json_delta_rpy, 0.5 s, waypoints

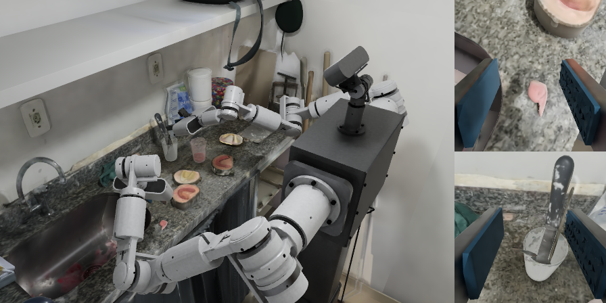R 710 -98 207, 89 -4 -45, -1 -100 8, 42. L 532 187 107, 22 -50 -84, -90 -44 3, 42. Camera -210 805 948, 48 -67 -56, -81 -59 0

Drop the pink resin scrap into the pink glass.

{"right": {"position": {"x": 0.1, "y": 0.1, "z": 0.2}, "rotation": {"roll": -0.1, "pitch": -0.3, "yaw": 0.5}, "grip": 0.45}, "left": {"position": {"x": -8.0, "y": -2.5, "z": -10.1}, "rotation": {"roll": 3.5, "pitch": -0.3, "yaw": 3.5}}}
